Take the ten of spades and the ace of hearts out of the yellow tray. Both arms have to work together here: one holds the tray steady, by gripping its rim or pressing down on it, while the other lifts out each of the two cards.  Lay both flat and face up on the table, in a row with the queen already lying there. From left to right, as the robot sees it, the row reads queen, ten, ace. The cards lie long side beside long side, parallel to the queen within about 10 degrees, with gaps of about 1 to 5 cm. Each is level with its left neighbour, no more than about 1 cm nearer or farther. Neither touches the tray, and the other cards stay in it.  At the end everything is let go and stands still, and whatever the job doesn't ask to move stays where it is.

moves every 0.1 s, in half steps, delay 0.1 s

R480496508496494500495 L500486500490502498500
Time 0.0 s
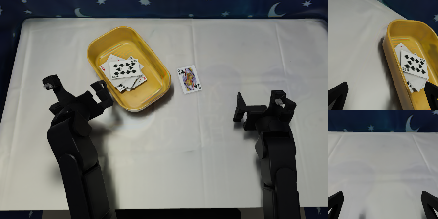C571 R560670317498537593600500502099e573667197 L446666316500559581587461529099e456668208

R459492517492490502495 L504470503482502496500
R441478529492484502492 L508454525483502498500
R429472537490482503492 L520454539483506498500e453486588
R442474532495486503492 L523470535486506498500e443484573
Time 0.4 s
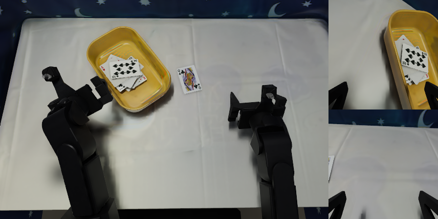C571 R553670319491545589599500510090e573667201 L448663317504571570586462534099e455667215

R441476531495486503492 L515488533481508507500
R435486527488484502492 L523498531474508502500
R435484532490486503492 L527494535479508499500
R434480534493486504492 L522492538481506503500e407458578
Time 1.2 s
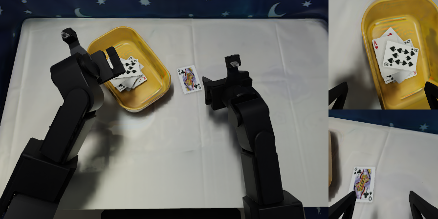C571 R529664328472557578595504531066e567666222 L455661327508590543589474537099e418645249

R437488531489486501492 L530504527478512509500e483408583
R434488530489486501492e487482566 L502500530481508515500
R429496528487484500492e489476569 L499504528476508515500
R439494530489484497492 L505502527480508513500
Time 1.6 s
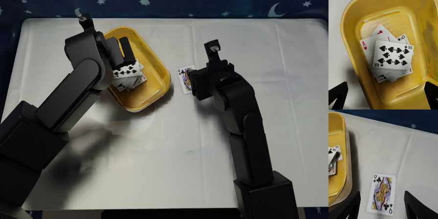C571 R516663332464563569591507541054e564663233 L462661332507596526593484532099e413628265

R446496530489486497492 L504504529482508514500
R439500525488486499495 L513512525480510510500
R440500522488486499500 L516512526483508511500
R457498518491490500500e496478545 L523506518488506506500
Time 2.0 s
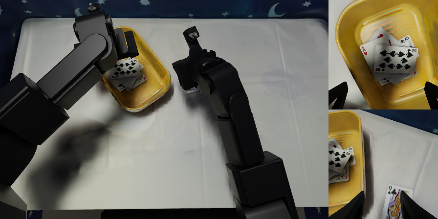C571 R506662336458568560586509550045e561659243 L462663336501599512596496528099e416616274

R471504517493494499500e504478538 L516508514492506506500
R478508514495494496500 L514512510491506505500
R485512515494496497500 L515512508488506504500e523462526
R484508513495496498500 L516506510493506504500e523456526
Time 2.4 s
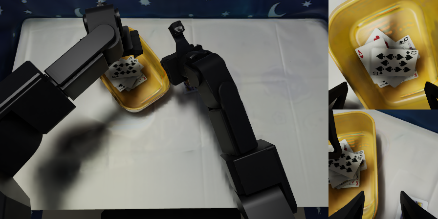C571 R499663338455571554583511554045e560656249 L464666338499600503597501524099e420611278

R484502513496496500500e506482529 L507496517500506509500
R481500512496496500500e508482528 L511502508496504505500
R487500514500494496500 L518508504493506504500
R495504516498498496500 L519506506495506503500e526468520
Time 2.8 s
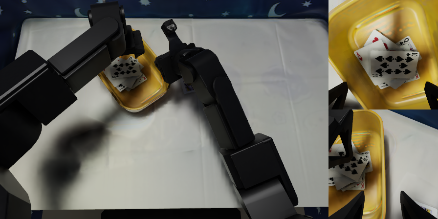C571 R495664339453572550581513557045e560654253 L464667339495600499598505521099e422606282

R499504512 L515500508e519460519
R500500509 L502490512503504505500
R499496507e506490512 L507494505
R499496507e506490512 L510500502
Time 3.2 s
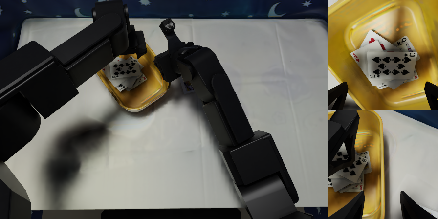C571 R494665340453573549581513558045e560653254 L465667340494600497598506519099e425601284

R504496507 L510500502
R506502503 L512500501
R504502503 L512498501
R504502503 L507496501
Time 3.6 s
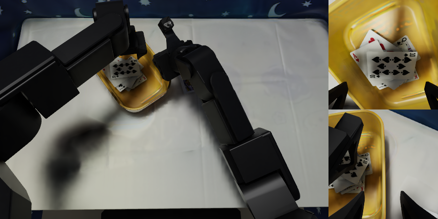C571 R494664340453573549581512558045e560652255 L465668340494600496598507519099e425601284

L504496503
hold
hold
hold
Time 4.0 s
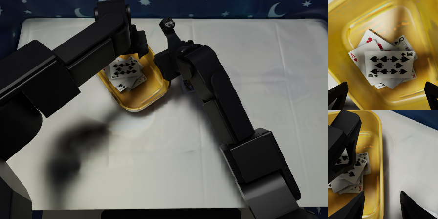C571 R494665341454574550581512558045e561652255 L466667340494600497598506519099e426601284

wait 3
R494510501498498501495 L500510500
R489518506498496501495 L502518499
R490528507499496498492 L503528496
R489528506499498498492 L503532494e509496504
R490526503497498499492 L501536488e507494505
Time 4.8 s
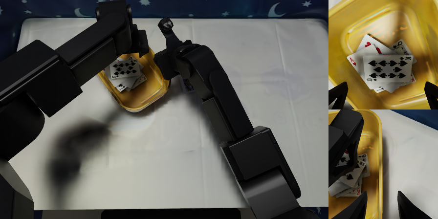C571 R493668342453573549580512559036e561651257 L467669341495600498598505519099e427601285

R491514500498498501493e507492510 L489518497501502506500
R494508501500498500492e510492511 L497504506
R496508502503498496492 L500506504
R502514504499500498492 L501514502
